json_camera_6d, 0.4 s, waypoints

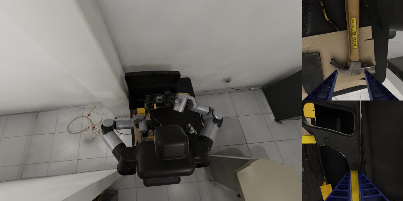R 96 -40 1081, -41 -16 90, -4 -98 -19, 16. L -51 332 1243, 10 51 85, 2 86 -52, 54. Camera 1369, -2 -35 -94
{"right": {"position": [0.096, -0.040, 1.081], "rotation": [-0.910, 0.114, -0.400, -0.039, -0.981, -0.190], "gripper": 0.016}, "left": {"position": [-0.051, 0.332, 1.243], "rotation": [0.994, -0.071, -0.079, 0.021, 0.856, -0.516], "gripper": 0.054}}

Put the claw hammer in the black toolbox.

{"right": {"position": [0.061, -0.076, 1.062], "rotation": [-0.881, 0.176, -0.439, -0.053, -0.959, -0.279], "gripper": 0.000}, "left": {"position": [-0.047, 0.343, 1.253], "rotation": [0.992, -0.094, -0.088, 0.034, 0.849, -0.527], "gripper": 0.056}}
